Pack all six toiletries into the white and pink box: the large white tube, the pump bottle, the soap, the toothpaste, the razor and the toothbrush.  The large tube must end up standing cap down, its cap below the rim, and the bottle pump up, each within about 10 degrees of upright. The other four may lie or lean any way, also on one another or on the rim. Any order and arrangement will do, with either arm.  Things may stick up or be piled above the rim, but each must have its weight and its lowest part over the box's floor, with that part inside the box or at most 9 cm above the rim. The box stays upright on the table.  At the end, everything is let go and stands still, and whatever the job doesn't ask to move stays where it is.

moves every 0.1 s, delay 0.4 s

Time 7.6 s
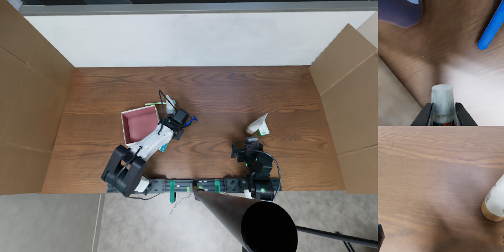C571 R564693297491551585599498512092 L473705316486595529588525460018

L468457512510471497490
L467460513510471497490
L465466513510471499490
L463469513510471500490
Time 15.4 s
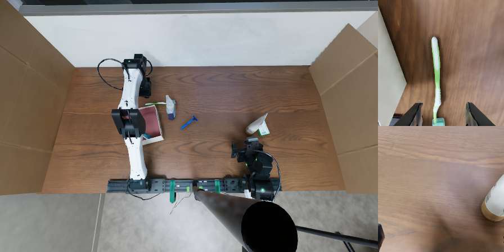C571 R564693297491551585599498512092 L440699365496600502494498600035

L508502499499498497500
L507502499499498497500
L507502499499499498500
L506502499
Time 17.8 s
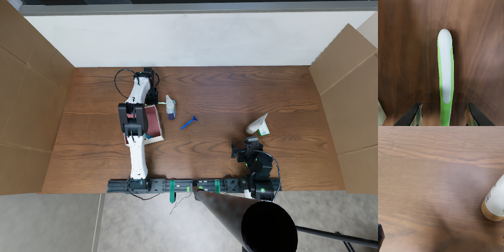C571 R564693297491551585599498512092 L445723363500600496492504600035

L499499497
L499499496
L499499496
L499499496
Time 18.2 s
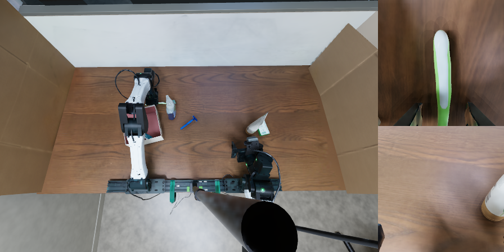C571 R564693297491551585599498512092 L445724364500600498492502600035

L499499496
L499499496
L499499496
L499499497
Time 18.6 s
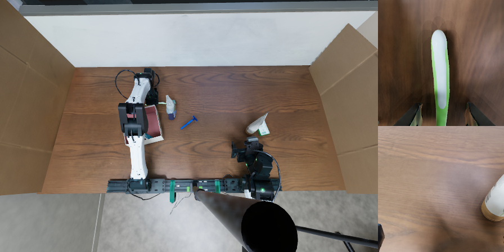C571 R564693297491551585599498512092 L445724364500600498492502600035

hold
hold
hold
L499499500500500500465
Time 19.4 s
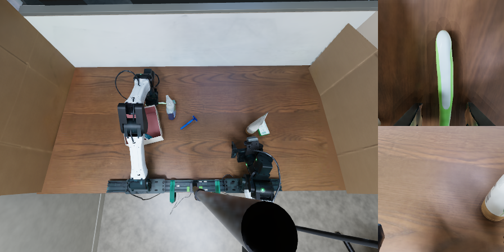C571 R564693297491551585599498512092 L445724364500600499492501600012

L492467501500500500493
L481463505
L469463515507501500493
L459468513507501500493
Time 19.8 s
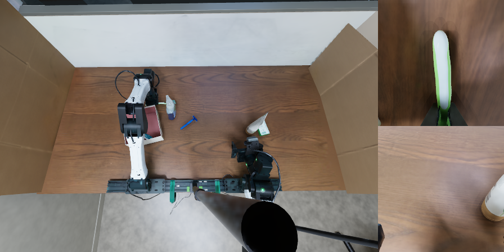C571 R564693297491551585599498512092 L445724362500600497492503600008

L456468513507502500493
L458470512507503501493
L460471512507504501493
L462473507505504501493
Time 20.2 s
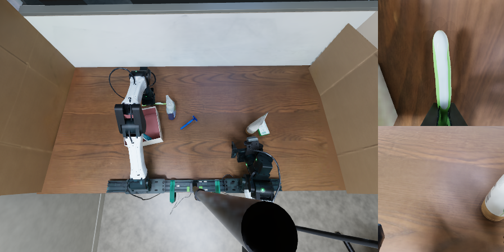C571 R564693297491551585599498512092 L437718361500600493490507599008

L461473504505503501493
L465470496504503501493
L468465488503503501493
L481454479505504501493
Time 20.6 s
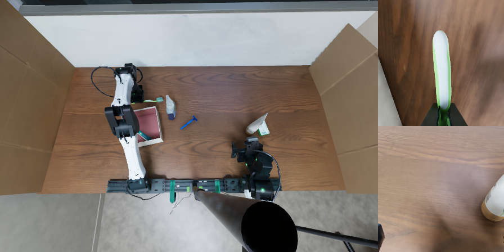C571 R564693297491551585599498512092 L424710361501600495490505599008

L490442475507505502493
L503439470508511504493
L511446468507517505493
L513459469505520506493
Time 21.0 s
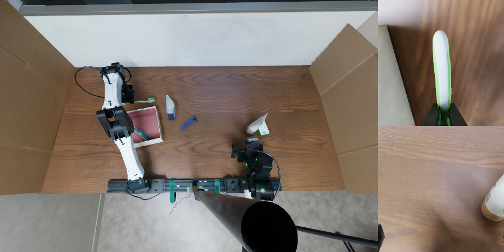C571 R564693297491551585599498512092 L415704355502600493490508599008

L512467473504521507493
L514474475504522507493
L514477474504522508493
L512490476504522508493
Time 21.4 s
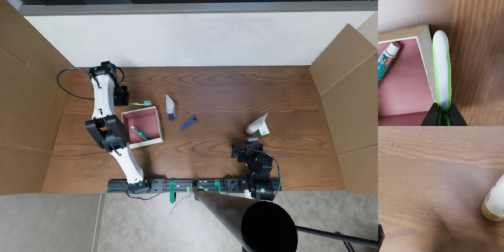C571 R564693297491551585599498512092 L417687343500600498500502600008

L510501479504522508493
L504519487502521508493
L499529495501521508493
L497534500501520508493
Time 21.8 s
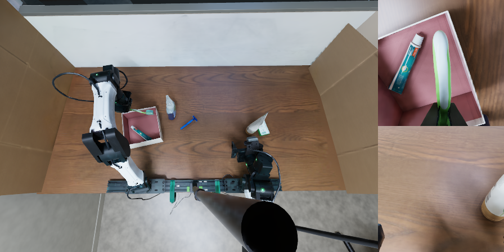C571 R564693297491551585599498512092 L423681333496600501520500598008

L496534500500519508493
L497532501501515507493
L497531502501511506493
L497519502501508505493
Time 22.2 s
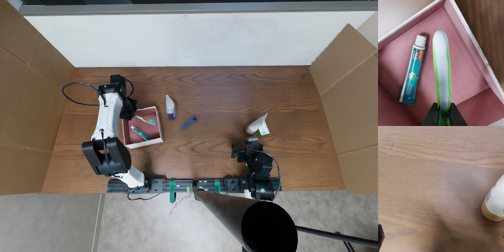C571 R564693297491551585599498512092 L425692330491600505538499592008

L497518502500505504493
L497520504501504504493
L497523504500503504493
L498518502498503503493
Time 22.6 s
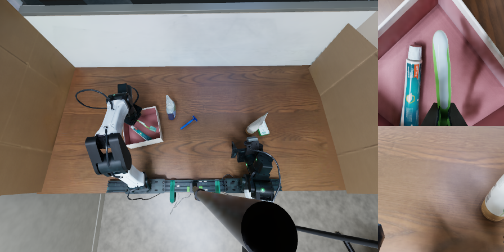C571 R564693297491551585599498512092 L425703329489599506548500588008

L497517502498502503493
L497516504499502503493
L497516503499502503493
L498515502499502503493
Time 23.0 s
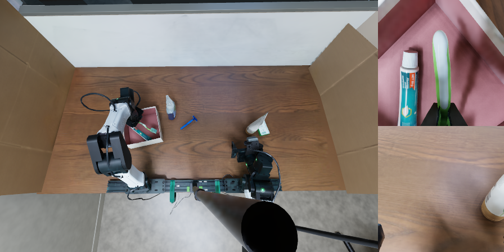C571 R564693297491551585599498512092 L425709329488599508549499587008

L498513503499502503493
L498513503499502503493
L497513503499502503493
L497513503499502502493
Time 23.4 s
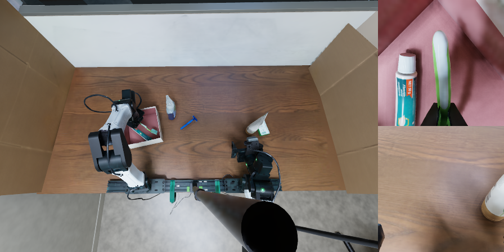C571 R564693297491551585599498512092 L425712329488599508550499587008

L497509503499502502493
L498507503499502502493
L497505503499502502493
L497505503499502503493
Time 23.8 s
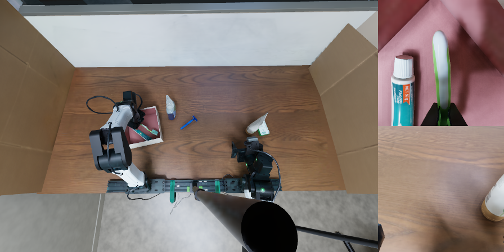C571 R564693297491551585599498512092 L425715329488599508550499587008

L497505503499502503493
L497505503499501502493
L498503503
L499500504
L499498504
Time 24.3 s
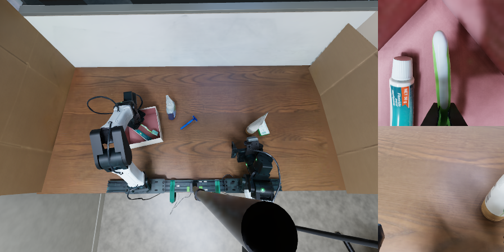C571 R564693297491551585599498512092 L424716329487599508550500587008

L499497505
L499497504
L500497504
L500497504
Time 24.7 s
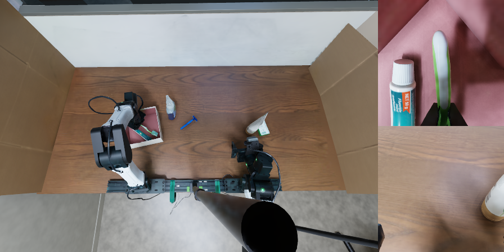C571 R564693297491551585599498512092 L424718329486599506551502586008

L500498504
L500499502
hold
hold
hold
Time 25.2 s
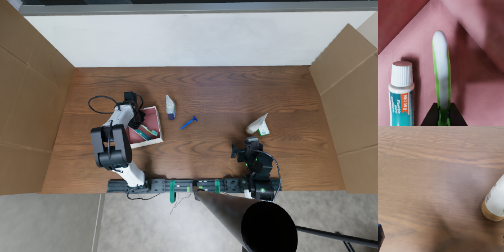C571 R564693297491551585599498512092 L424717330486599507551501586008

R506494503501507499481 L500500500500500500514
R513487507502514499481 L500500500500500500513
R520481510504521499490 L499485498500500500509
R526477510507527499500 L498470496
R528477508508528499500 L494462488
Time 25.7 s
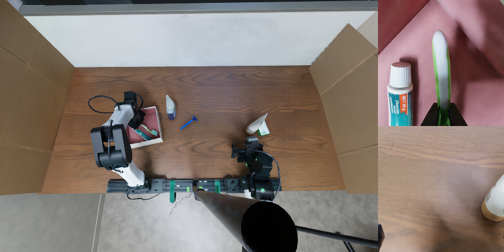C571 R564693297491551585599498512084 L424717330486599507551501586010

R529479507509528499500 L489457482504500501500
R528480505509525499500 L487460480504500501500
R526480504510523499500 L484464475503499503500
R525479504511522499500 L485469470502498505500
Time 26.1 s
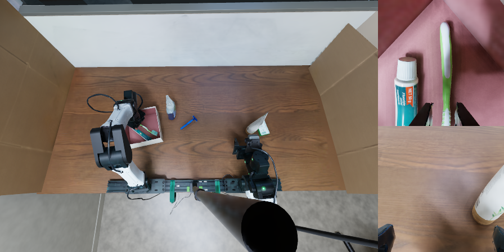C571 R566689300504548588600496497074 L424713328486599504551504586019

R522481503510520499500 L486472469502498505500
R523483503510519499500 L485473465501497506500
R523482503511519499500 L483474463500496507500
R522485502510517499500 L485476464500497507500
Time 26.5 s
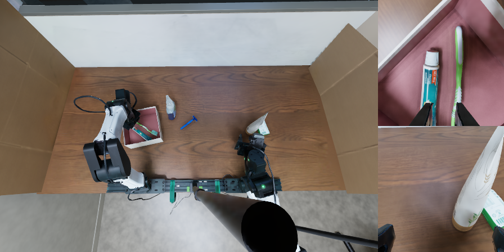C571 R572684302522540589597497477074 L420700323484598509551500586019

R516495499505513499500 L484475464501496508500
R511501498501508499500 L484475462501496508500
R507505498500505499500 L485478464500496508500
R504504498500503499500 L484478464500496508500
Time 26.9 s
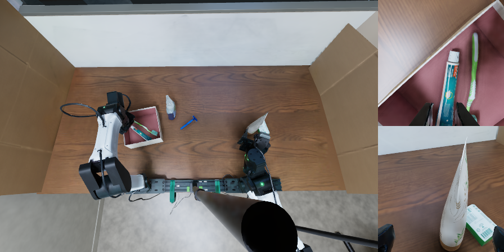C571 R577677304537528589592501461074 L416689315477597513548500588019

R504505498500503499500 L483479462500496508500
R504506498499503499500 L484480464500496508500
R502504499 L484480463501497508500
R501502499 L483480462500497508500
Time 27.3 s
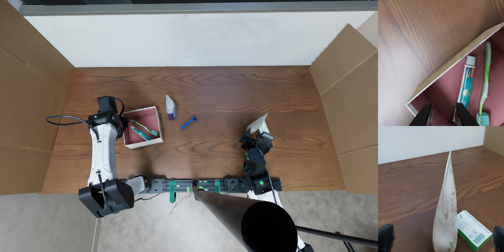C571 R579676304541526587590501457074 L412680307470594515545500590019

L485485465500497507500
L485486466500498507500
L484486465499498506500
L483487461499498506500
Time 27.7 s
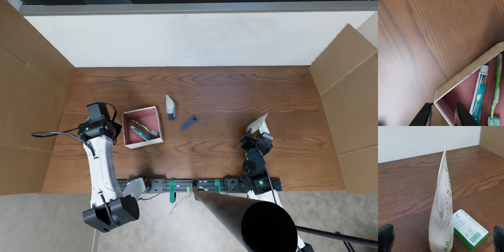C571 R580677304543527586589500455074 L406671297461591517540500592019

L482487461500498506500
L482490462500500506500
L483494464500501505500
L485500469500503503500
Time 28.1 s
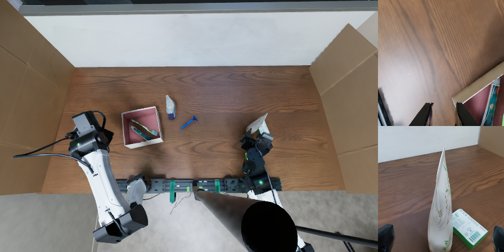C571 R580677304544527586589500455074 L400665288454587518535499593019

L489505474499505500500
L492508480499507498500
L498509490499507497500
L501509494500507497500
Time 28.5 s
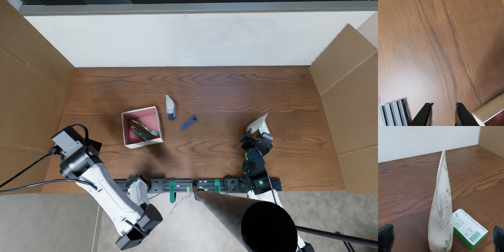C571 R580677304544527586589500455074 L392659275444581517528500596019

L500508494500506497500
L499507492501504498500
L500506494501504498500
L500506495501504498500
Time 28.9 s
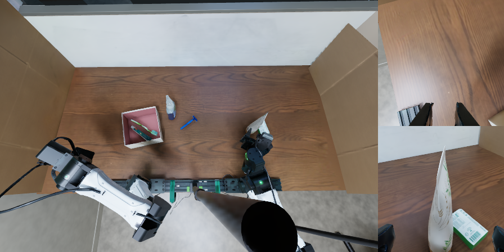C571 R580677304544527586589500455074 L388658269444581516530502595019

L500506496501504498500
L499505496502504498500
L499505497502503498500
L501504499502503498500
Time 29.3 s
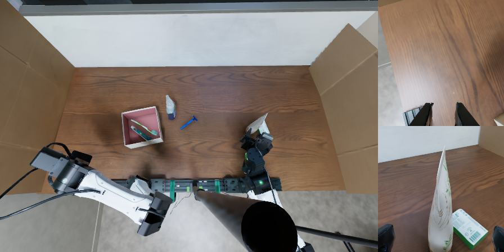C571 R580677304544527586589500455074 L386658265444581516531502595019

L502504501502503498500
L503503502502502499500
L503503502
L503503502
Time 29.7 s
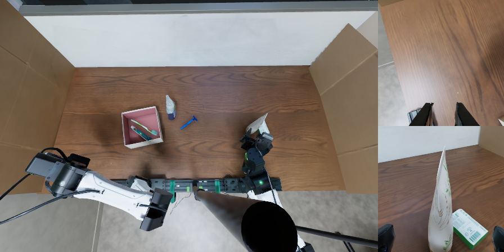C571 R580677304544527586589500455074 L385659263445582516532502595019

L503503502
L503503501
L503504501
L502504500
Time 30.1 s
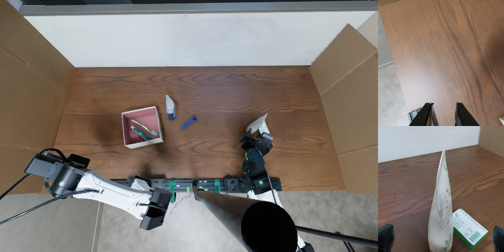C571 R580677304544527586589500455074 L385659264445582517533502595019

L501503500
hold
hold
hold
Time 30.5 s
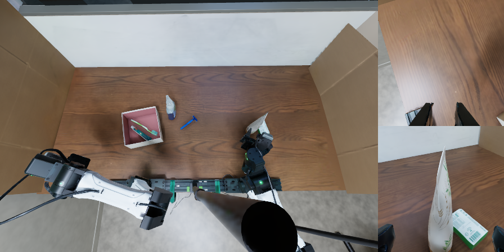C571 R580677304544527586589500455074 L385660264446582519533500594019

hold
R503502508
R507505517
R511510524
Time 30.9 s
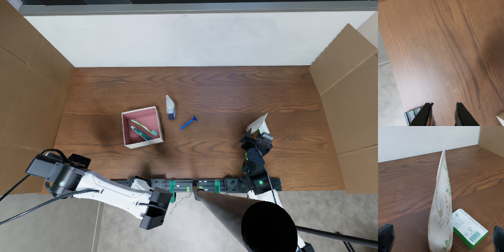C571 R580677304544527586589500455074 L385660264447582519534500594019

R511516526496498498500
R505513518495496498500
R504513516495495498500
R505508517498496499500
R506507518498497499500
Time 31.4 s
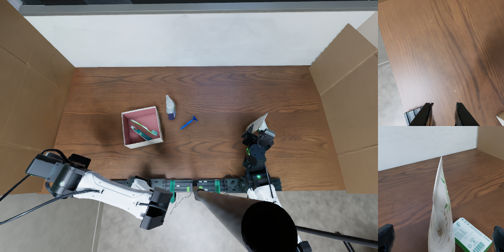C571 R583677311546524586588504452074 L385660264447582519534500594019

R503508511497497499500
R503503510
R504498511
R505500511
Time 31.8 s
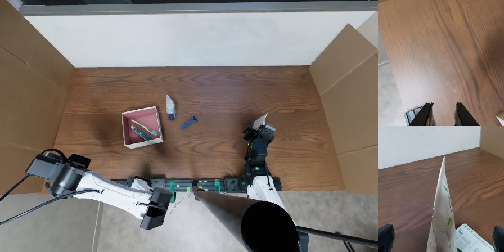C571 R585681316544527586589502454074 L385660264447582519534500594019

R505500510
R506496510
R506495511
R505494511
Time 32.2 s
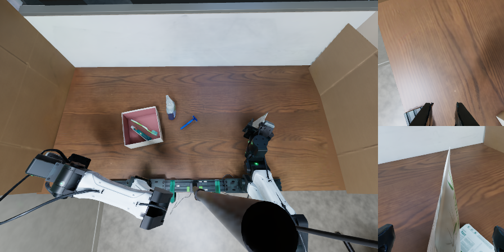C571 R586684319543529586589501455074 L385660264447582519534500594019

R504492510
R503489508
R503487507503500498500
R503486507503501498500
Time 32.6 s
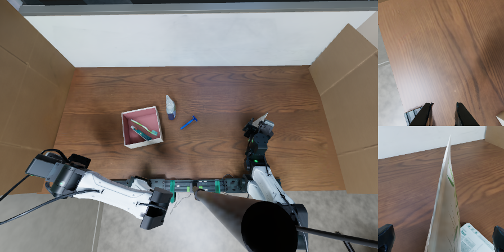C571 R587686320542530585589501455074 L385660264447582519534500594019

R503486507503501498500
R504486507503501498500
R503490505503501499500
R503494502
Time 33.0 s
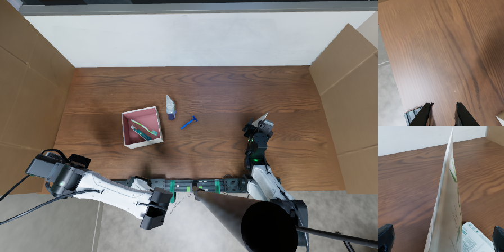C571 R587687321542531585590500456074 L385660264447582519534500594019

R502498501
R502498500
hold
hold
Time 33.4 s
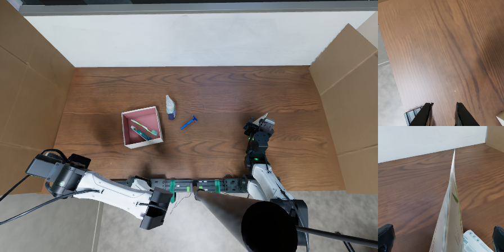C571 R588684322542528586590501456074 L385660264447582519534500594019

hold
hold
R500500500500500500460
R500500500500500500460
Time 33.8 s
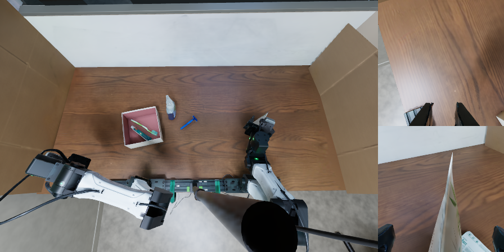C571 R588684322543528586589501455074 L385660264447582519534500594019

R500500500500500500460
R500499500500500500465
R500500500500500500476
R500500500500500500481
R500500500500500500481
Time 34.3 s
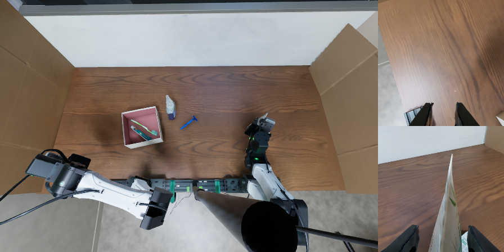C571 R588684322543528586589501455025 L385660264447582519534500594019

R500500500500500500482
R495485500
R489469499
R477456498
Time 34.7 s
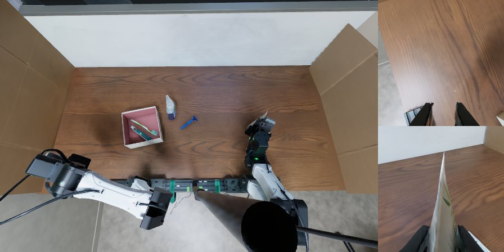C571 R588684322543528586589501455019 L385660264447582519534500594019

R466444500508501500490
R462439500510503501490
R464442497510506502490
R470450495509508502490
R474456495509509503490
